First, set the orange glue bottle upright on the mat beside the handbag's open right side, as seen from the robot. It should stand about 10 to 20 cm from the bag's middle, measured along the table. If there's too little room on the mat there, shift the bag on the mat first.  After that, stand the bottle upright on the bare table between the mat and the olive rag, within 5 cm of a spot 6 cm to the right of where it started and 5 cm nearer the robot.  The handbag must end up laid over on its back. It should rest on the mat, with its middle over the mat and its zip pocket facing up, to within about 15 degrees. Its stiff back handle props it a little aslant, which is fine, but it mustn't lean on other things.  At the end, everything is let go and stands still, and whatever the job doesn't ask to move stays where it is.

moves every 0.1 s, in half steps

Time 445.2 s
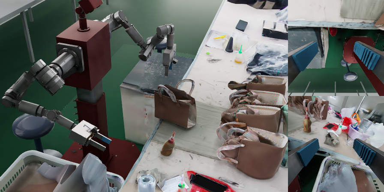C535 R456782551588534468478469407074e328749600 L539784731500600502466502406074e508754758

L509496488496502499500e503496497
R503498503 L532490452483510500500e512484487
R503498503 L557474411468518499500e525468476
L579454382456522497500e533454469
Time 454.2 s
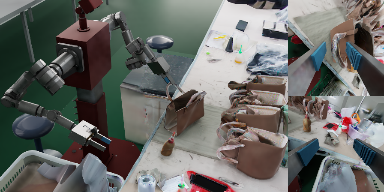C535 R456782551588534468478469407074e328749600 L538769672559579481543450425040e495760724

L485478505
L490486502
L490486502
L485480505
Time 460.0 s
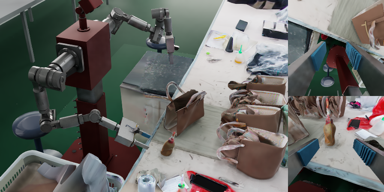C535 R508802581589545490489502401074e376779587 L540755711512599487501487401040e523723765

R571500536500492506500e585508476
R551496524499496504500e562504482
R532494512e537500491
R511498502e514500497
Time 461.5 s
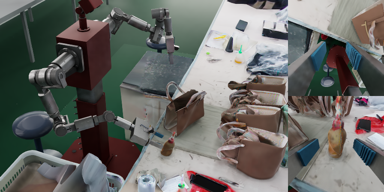C535 R525806585588548493492501400074e394780581 L540755711512599487501487401040e523723765

R516506498
R515506499
R521510499
R525510497
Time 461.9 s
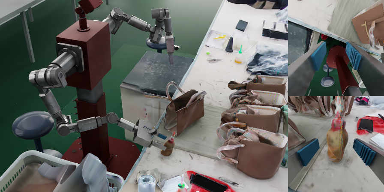C535 R529808584588548493491501400074e398780581 L540755711512599487501487401040e523723765

R525510497
R515506499
R515506501
R523512498
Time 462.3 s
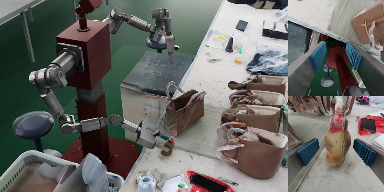C535 R533811584588548493491501400074e402779581 L540755711512599487501487401040e523723765

R525510497
R521508499
R517506500e517496488
R515506499e516496486
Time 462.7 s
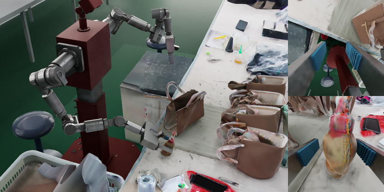C535 R537813584588547493491502400074e406778581 L540755711512599487501487401040e523723765

R516508496
R513506500
R507500502500498500495
R502500499500498500495
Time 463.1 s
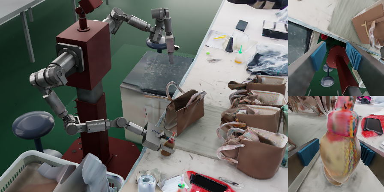C535 R539814584588548493492502400071e408778580 L540755711512599487501487401040e523723765

R500500500498500501490
R500500500500500500490
R500500500500500500490
R500500500500500500490
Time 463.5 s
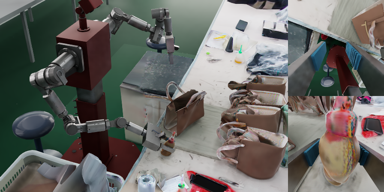C535 R539814584588548493492501400060e408778580 L540755711512599487501487401040e523723765

R500500500500500500490
R500500500500500500495
R500500500500500500495
R500492500500500500495
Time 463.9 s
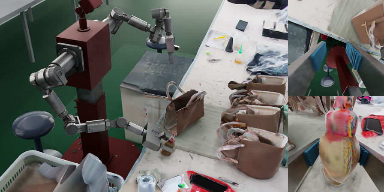C535 R539814584588548493492501400059e408778580 L540755711512599487501487401040e523723765

R500484500500500500505
R500478500
R500472500
R500472500
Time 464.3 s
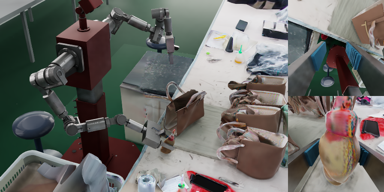C535 R539809584587548493492501400059e408777579 L540755711512599487501487401040e523723765

R502478499
R502488499
hold
hold
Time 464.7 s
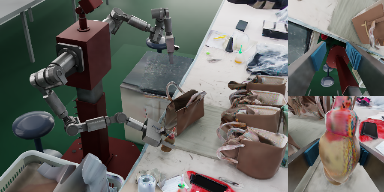C535 R539807584587548493492502400059e409777579 L540755711512599487501487401040e523723765

hold
R494506570500484500500e496502512
R474514705500452500500e491504533
R463510726500448500500e490504538
R476502611502476499500e494502519
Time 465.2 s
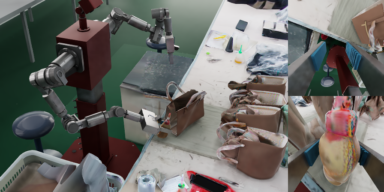C535 R534808617586548517519501402059e408778583 L540755711512599487501487401040e523723765

R494500519
hold
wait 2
R500512500
R500524500
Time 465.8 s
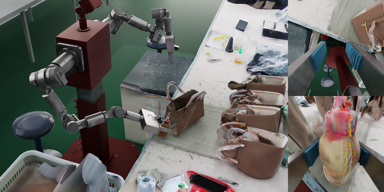C535 R534810618586547518520501402059e407778583 L540755711512599487501487401040e523723765

R500518500e504498488
R500510500e505498485
R500510500
R500506500500500500515
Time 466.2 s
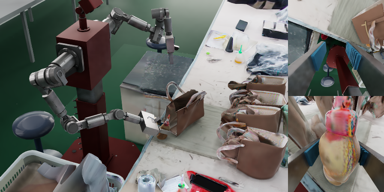C535 R534812618586547518520501402064e407778582 L540755711512599487501487401040e523723765

R500502500500500500515
R500500500500500500505
hold
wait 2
R490494497
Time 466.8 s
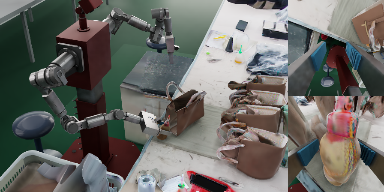C535 R534812618586547518520501402074e407778582 L540755711512599487501487401040e523723765

R482486496
R479484495
R482488496
R482488496
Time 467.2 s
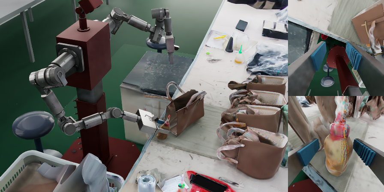C535 R530808617587547518519501402074e404778580 L540755711512599487501487401040e523723765

R479486495
R479486495
R482488496
R482488496e491500480
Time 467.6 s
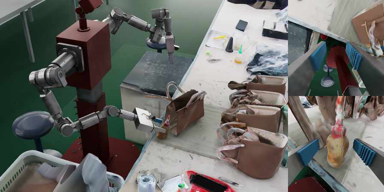C535 R526805616587547518520501402074e401779578 L540755711512599487501487401040e523723765

R479486495e490500478
R478486493
R483486495
R492494496
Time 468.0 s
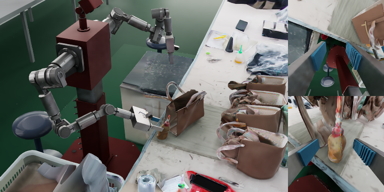C535 R522802615587547518519501402074e398779575 L540755711512599487501487401040e523723765

hold
hold
hold
R507508502
R517516505
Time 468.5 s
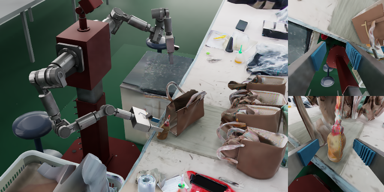C535 R523804615586547518520501402074e399779576 L540755711512599487501487401040e523723765

R520518503
R521518505
R517514505
R518514502
